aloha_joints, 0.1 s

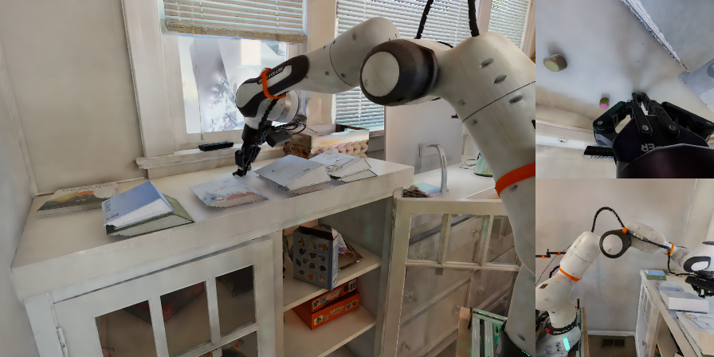R joints -17 36 -3 -75 16 130 -36, 779 -229 17, 36 6 -93, -15 99 0, 20. Camera 127 547 277, 55 -79 -27, -82 -57 -3
[-0.295, 0.622, -0.046, -1.311, 0.272, 2.269, -0.629, 0.23]

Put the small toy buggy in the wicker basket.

[-0.294, 0.624, -0.045, -1.312, 0.272, 2.281, -0.630, 0.00]
